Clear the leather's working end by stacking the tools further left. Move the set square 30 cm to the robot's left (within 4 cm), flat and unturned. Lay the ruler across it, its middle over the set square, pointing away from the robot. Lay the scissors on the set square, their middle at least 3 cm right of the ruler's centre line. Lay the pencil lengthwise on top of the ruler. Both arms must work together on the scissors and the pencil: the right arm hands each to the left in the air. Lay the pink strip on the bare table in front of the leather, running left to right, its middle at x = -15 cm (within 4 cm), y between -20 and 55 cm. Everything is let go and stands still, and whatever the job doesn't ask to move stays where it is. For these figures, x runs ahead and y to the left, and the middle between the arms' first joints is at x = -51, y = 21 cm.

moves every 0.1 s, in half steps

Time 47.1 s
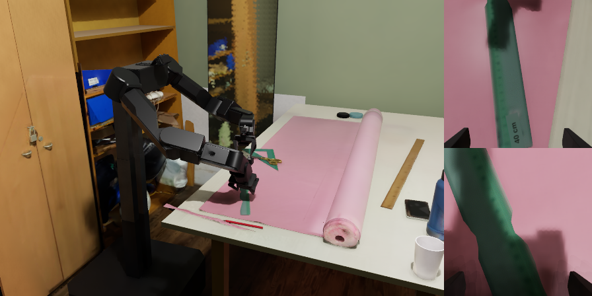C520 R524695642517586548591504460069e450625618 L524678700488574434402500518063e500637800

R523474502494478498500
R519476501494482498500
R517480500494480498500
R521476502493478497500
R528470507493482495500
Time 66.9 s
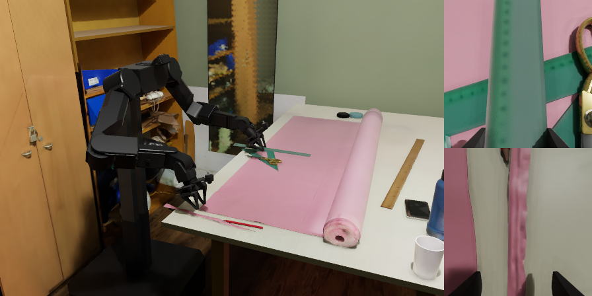C520 R479690600537590478451499413047e391626595 L557691764563574476465500406040e468651825

R499512502
R501512503
R499512504
R499508502
hold
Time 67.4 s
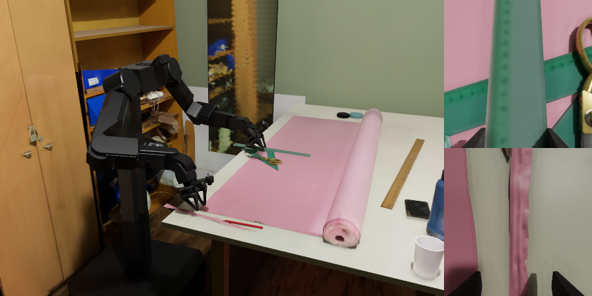C520 R479692600537591479451500413047e391627596 L557691764563574476465500406040e468651825

hold
hold
hold
R502508501 L500516500
R503516499 L498528499
R502514501 L497526501
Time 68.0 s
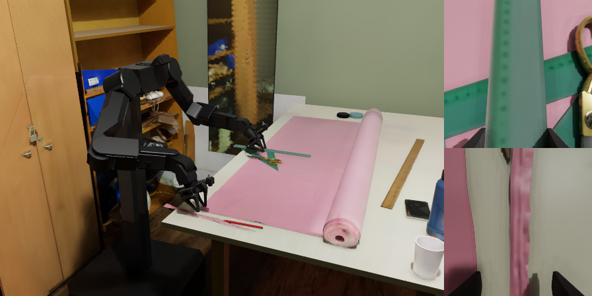C520 R479693600537591479451500413047e391628596 L557694763564573476465500407040e468652825

R500516500 L497524503
R500516500 L502520501
R497522501 L500518500
R497522501 L498514499
R496516500 L498508499
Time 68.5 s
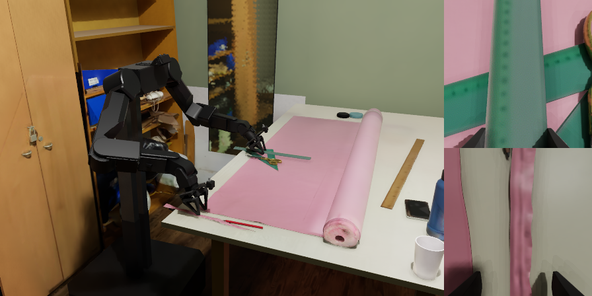C520 R480697600537590479450501413047e392630597 L557696764564573476465500406040e467652824

R497510501 L498510499
R497508501 L498510499
R497510501 L496510499
R497510501 L496508499
R497512501 L496508499
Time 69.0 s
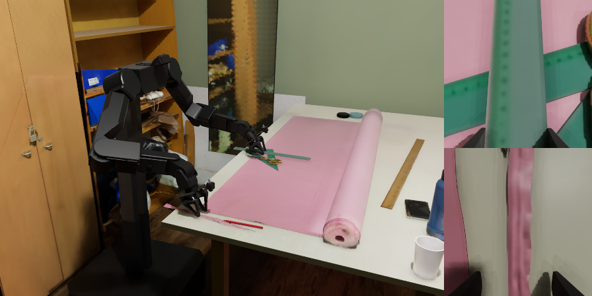C520 R480698600537590479450500413047e392631597 L557697764564573476465500406040e467652824

R497510501 L497508497
R497510501 L497508497
R497510501 L498504499
R497510501
R497510501
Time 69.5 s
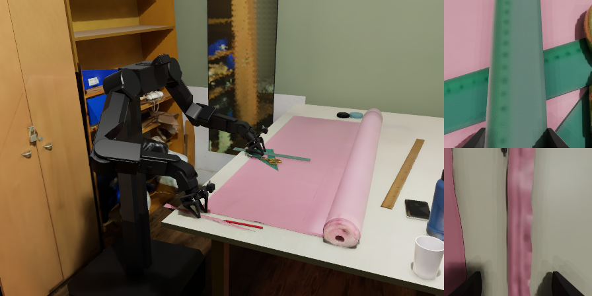C520 R480699600537590479450501413047e392631598 L556698763563574476465500406040e467653824

R497508501
R497506503
R499504504
R497502503
R499502504
R499502504
R499502504
R499502504
R499502504
R499502504
R499502504
hold
R497504501
R497504501501500503495 L500500500498500499515
R497502501501500503495 L500500500498500499515
